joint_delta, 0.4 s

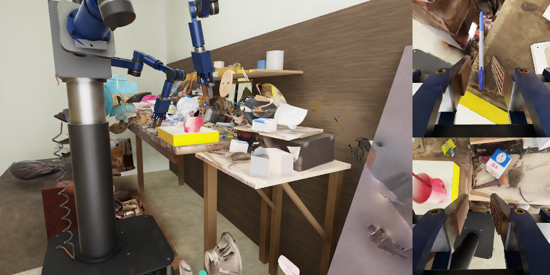R joints 14 30 -111 95 65 67, 414 -199 249, 30 20 -93, 7 -98 -19, 29. L joints 12 58 -83 91 -91 0, 326 318 55, -19 36 -91, 90 44 -1, 28. Camera -75 -1147 261, 44 88 -18, 89 -45 0

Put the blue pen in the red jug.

R500500500500500500501 L524518521518514504501
